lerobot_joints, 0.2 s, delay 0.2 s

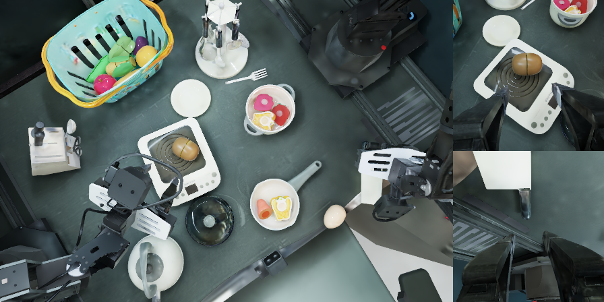R joints 60 13 24 3 79 7, -228 -340 63, 34 -28 -90, 64 77 1, 30. L joints -19 -9 44 66 38 -96, -12 86 147, 33 -68 -66, -89 -45 1, 50. Camera -123 13 716, 13 -10 -99, -58 -81 1
{"right_j1.pos": 59.7, "right_j2.pos": 13.3, "right_j3.pos": 23.9, "right_j4.pos": 2.6, "right_j5.pos": 79.1, "right_j6.pos": 7.4, "right_grip.pos": 49, "left_j1.pos": -19.3, "left_j2.pos": -9.0, "left_j3.pos": 44.0, "left_j4.pos": 65.6, "left_j5.pos": 38.1, "left_j6.pos": -95.6, "left_grip.pos": 81}

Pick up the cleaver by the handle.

{"right_j1.pos": 59.7, "right_j2.pos": 13.4, "right_j3.pos": 23.9, "right_j4.pos": 2.7, "right_j5.pos": 78.8, "right_j6.pos": 7.2, "right_grip.pos": 48, "left_j1.pos": -19.3, "left_j2.pos": -9.0, "left_j3.pos": 43.8, "left_j4.pos": 65.9, "left_j5.pos": 38.1, "left_j6.pos": -95.6, "left_grip.pos": 80}
